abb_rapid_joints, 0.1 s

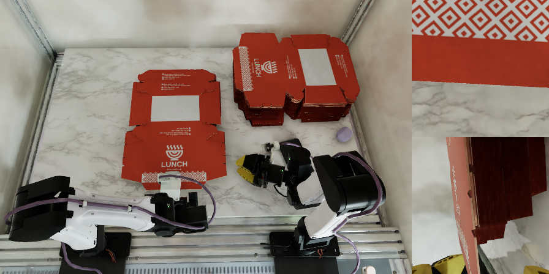R joints 10 95 6 64 -61 70, 222 -122 75, 30 93 -22, -10 -20 -97, 47. L joints -82 84 44 -45 -38 -84, 128 84 69, 61 1 -79, 4 -100 1, 93. Camera -136 0 967, 46 -1 -89, 0 -100 2
T_ROB_R: MoveAbsJ [9.9,95.1,5.7,63.6,-60.6,69.6], vmax, fine, tool0;
T_ROB_R: g_MoveTo 47.4;
T_ROB_L: MoveAbsJ [-81.5,84.3,44.1,-45.4,-38.1,-84.4], vmax, fine, tool0;
T_ROB_L: g_MoveTo 92.9;

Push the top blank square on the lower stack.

T_ROB_R: MoveAbsJ [10.6,77.1,7.9,37.1,-43.4,71.0], vmax, fine, tool0;
T_ROB_R: g_MoveTo 58.4;
T_ROB_L: MoveAbsJ [-72.9,82.4,43.1,-39.2,-30.0,-70.9], vmax, fine, tool0;
T_ROB_L: g_MoveTo 93.0;
